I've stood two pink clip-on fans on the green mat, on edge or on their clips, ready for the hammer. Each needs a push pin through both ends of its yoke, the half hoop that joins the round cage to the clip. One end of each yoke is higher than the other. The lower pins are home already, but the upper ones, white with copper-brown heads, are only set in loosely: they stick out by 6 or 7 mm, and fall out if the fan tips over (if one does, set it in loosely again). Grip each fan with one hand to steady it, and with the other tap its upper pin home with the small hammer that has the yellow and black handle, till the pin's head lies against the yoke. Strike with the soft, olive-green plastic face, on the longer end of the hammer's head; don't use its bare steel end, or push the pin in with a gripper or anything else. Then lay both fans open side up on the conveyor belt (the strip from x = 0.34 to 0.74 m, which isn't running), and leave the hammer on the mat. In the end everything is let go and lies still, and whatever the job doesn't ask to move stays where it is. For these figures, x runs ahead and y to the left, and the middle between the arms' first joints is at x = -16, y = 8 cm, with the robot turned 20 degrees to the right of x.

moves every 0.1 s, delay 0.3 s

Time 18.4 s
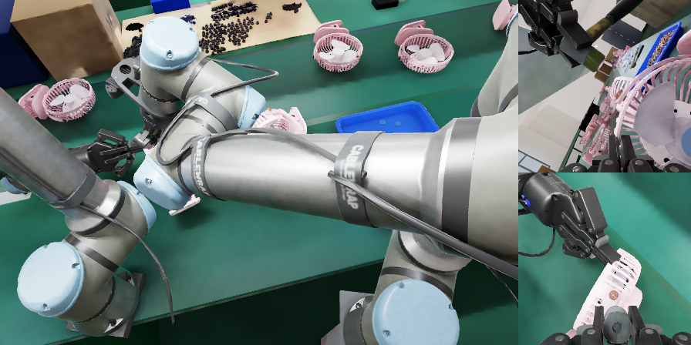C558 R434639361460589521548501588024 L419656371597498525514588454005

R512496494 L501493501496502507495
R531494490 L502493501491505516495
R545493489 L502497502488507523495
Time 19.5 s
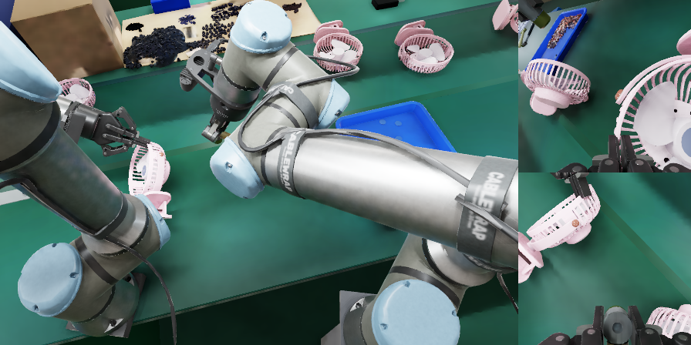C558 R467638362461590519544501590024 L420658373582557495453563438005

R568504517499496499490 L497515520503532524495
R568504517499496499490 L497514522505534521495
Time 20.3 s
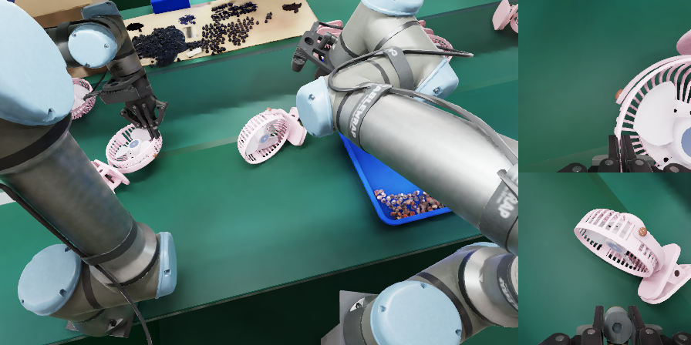C558 R520641376464592514535500594024 L418669388508593463401511507005

R567504517500496498490 L497510523506532504495
R567504518500496499490 L498513518504526504495
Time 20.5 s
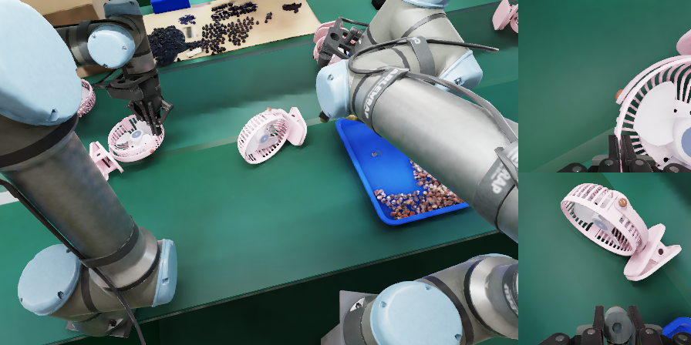C558 R529641378464593513533500594024 L418671392497594466403506525006

R563504516500496499490 L499516512503517502495
R559504515499497498490 L499516509502513501495
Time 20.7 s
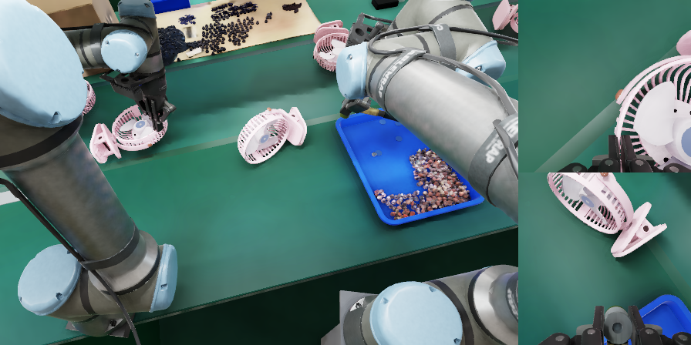C558 R544642382466593511531500595024 L417673398484595475415499552006

R543503511 L500510505501507500495
R529502508 L500504503500503500495
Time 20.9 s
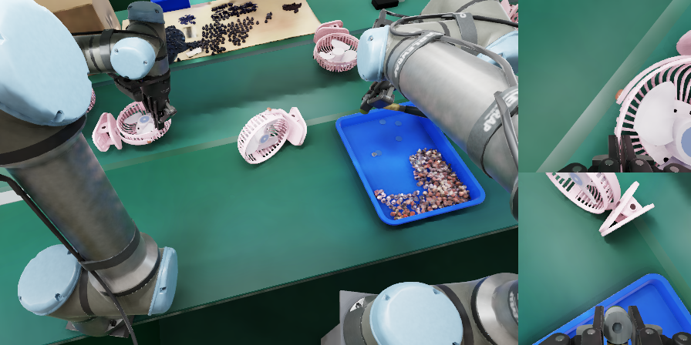C558 R553643384466593510529500596024 L416674401479595479422497562006

R512501503
R505500501
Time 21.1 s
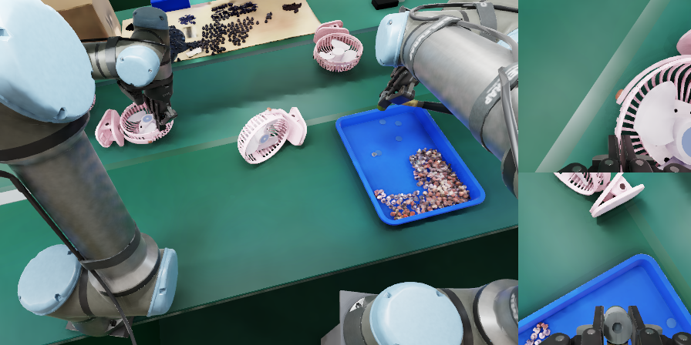C558 R566644388467594509527500596024 L416678403476596482429495570006

hold
hold
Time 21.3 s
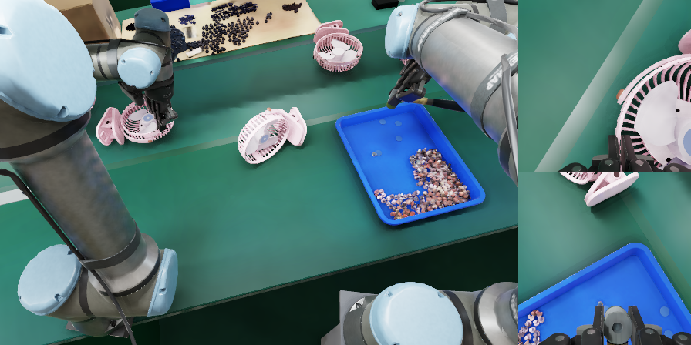C558 R570644389467594509526500596024 L416678403476596483430495571006

L500499500500500500527
L501499500500500500527
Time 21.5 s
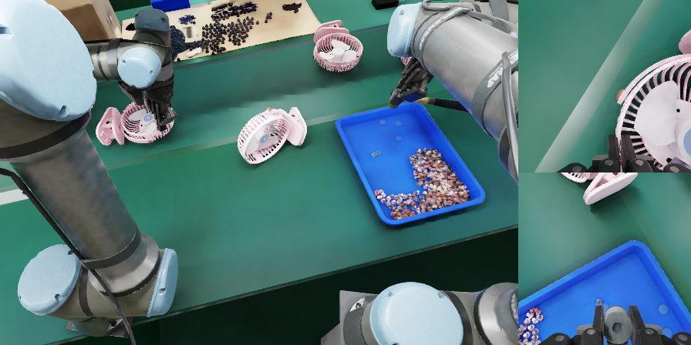C558 R571644389467594509526500596024 L416678403476596483430495571006

L501499500500500500526
L501498500500500500513
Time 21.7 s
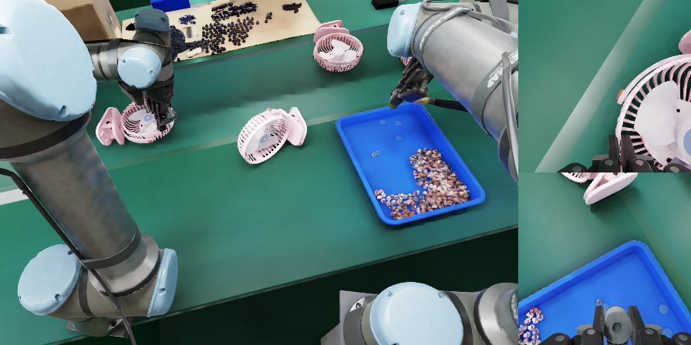C558 R571644389467594508526500596024 L416678403476596483430495571006

L503491500
L505484500
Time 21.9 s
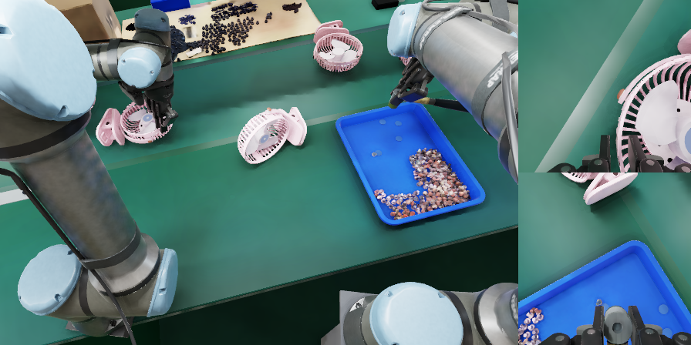C558 R571644389467594508526500596024 L416678403476596483430495571025

L516470495501505501500
L526460489501509503500
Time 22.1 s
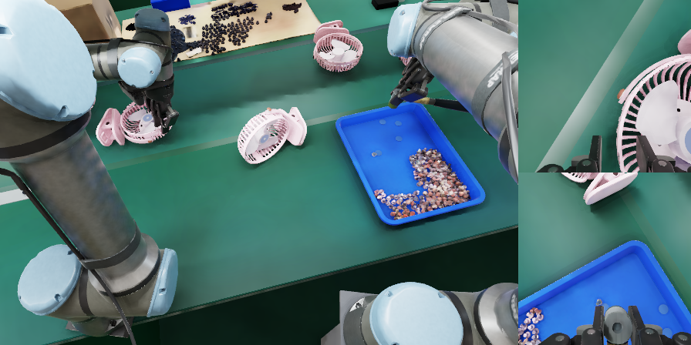C558 R571644389467594508526500596024 L416678403476596483430495571032

L541461476502520506500
L549469468502526508500
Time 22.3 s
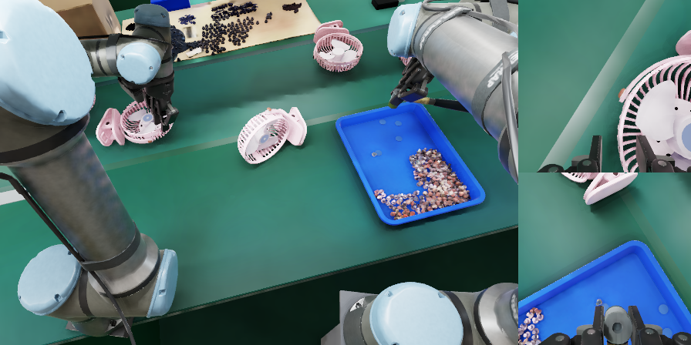C558 R571644389467594508526500596024 L417676403476596483430495571032

L555477461502532509500
L554477462503531509500
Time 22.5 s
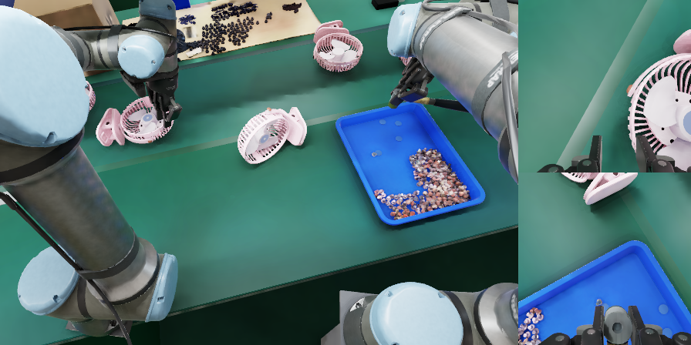C558 R571644389467594508526500596024 L423667400473595485436493576032

L554477461503532510500
L555477462503532510500
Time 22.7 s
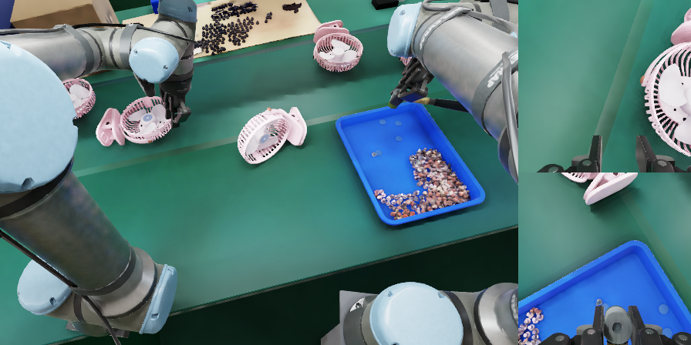C558 R571644389467594508526500596024 L432662394466594492451489586032

L559479467505533511500
L562481472506533511500
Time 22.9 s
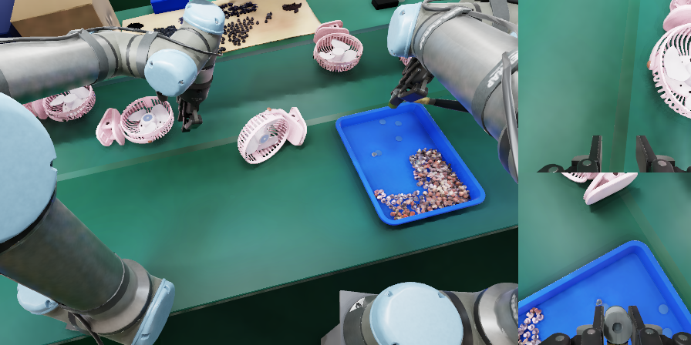C558 R571644389467594509526500596024 L442658387459591501470485594032

L566484482509533512500
L569486488511533512500
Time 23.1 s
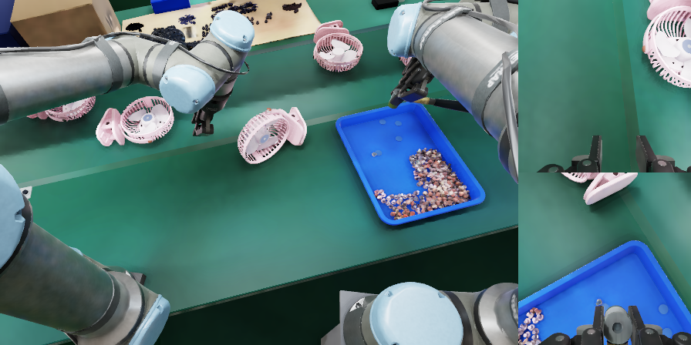C558 R571644389467594509526500596024 L450655382456589509485483597032

L571490497514533512500
L572491501515533512500
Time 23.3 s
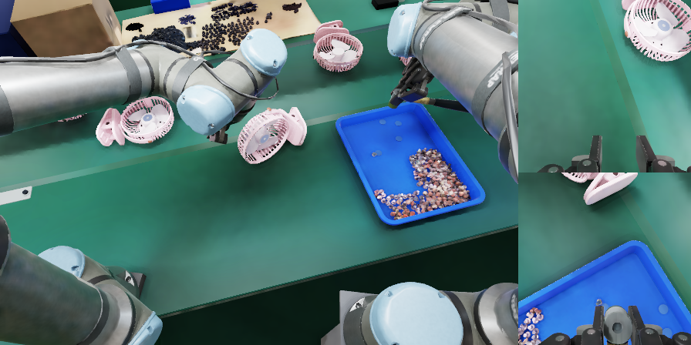C558 R571644389467594509526500596024 L464651376453584526513478597032

L570501511515530511500
L568509516514527510500
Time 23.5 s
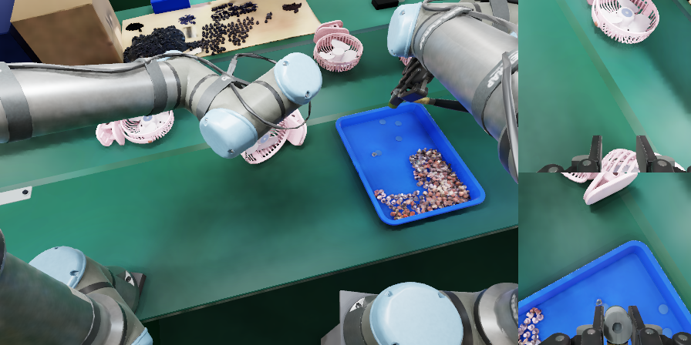C558 R571644389467594509526500596024 L477648374454578542535472590032

L554524524511516505500
L542533528507508501500
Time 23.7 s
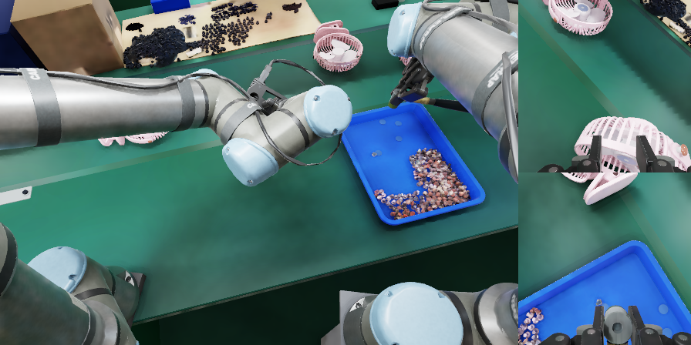C558 R571644389467594509526500596024 L487647374457572555550469581032

L523531525503501498500
L513522518
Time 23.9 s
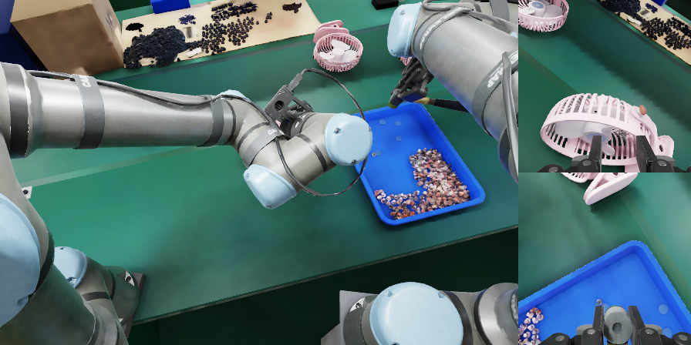C558 R571644389467594509526500596024 L499648377464564568565465567032

L504509507
L502505503
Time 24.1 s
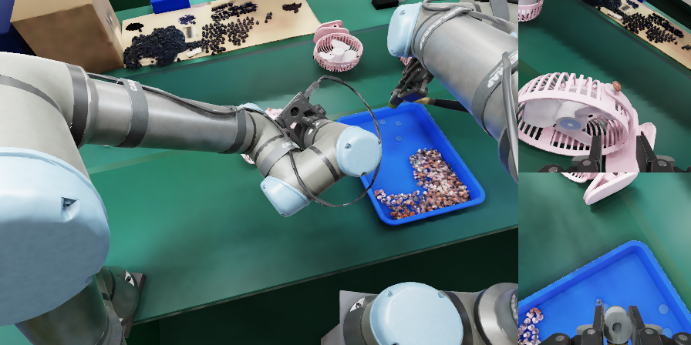C558 R571644389467594509526500596024 L508654382467559574570462561032

hold
hold
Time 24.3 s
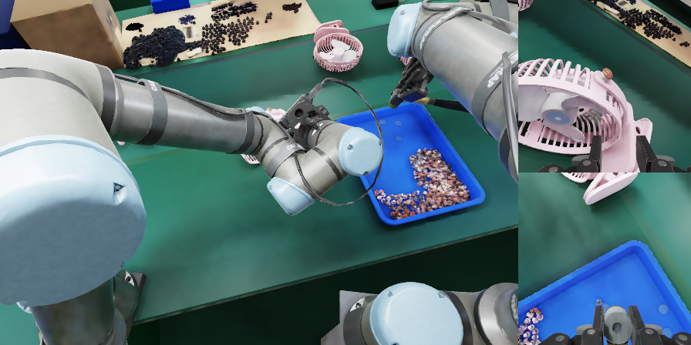C558 R571644389467594509526500596024 L510658386468559574570461561032

L498504505
L497507509
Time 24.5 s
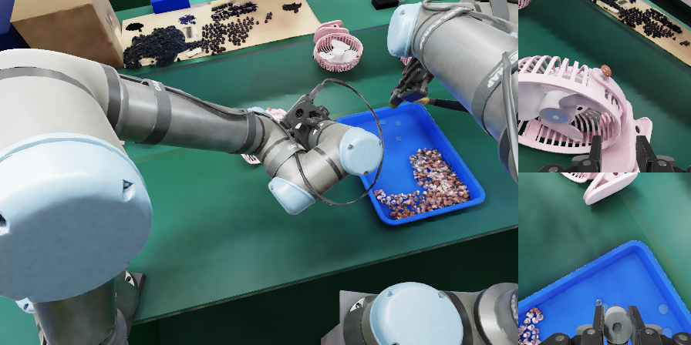C558 R571644389467594509526500596024 L511659386468559574570461561032

L493514518
L490518524
L490517523500501501494
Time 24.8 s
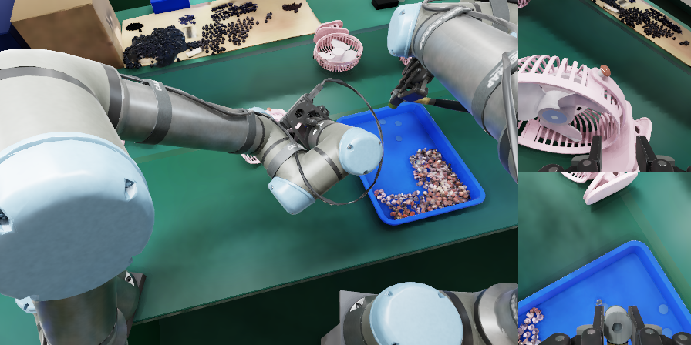C558 R571644389467594509526500596024 L511660387468559574570461561032

L493512516500501501494
L497506507500501501469
